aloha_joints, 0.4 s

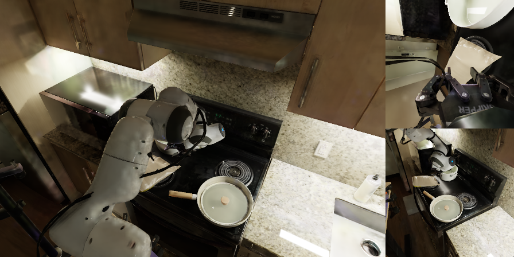R joints 16 49 -3 -97 61 115 123, 543 308 191, -31 71 -63, 34 -54 -77, 57. Camera -57 -325 1097, 60 47 -65, 62 -78 0
[0.288, 0.850, -0.059, -1.685, 1.073, 2.003, 2.143, 0.65]

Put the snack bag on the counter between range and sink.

[0.065, 1.131, -0.006, -1.503, 1.245, 1.891, 2.080, 0.65]
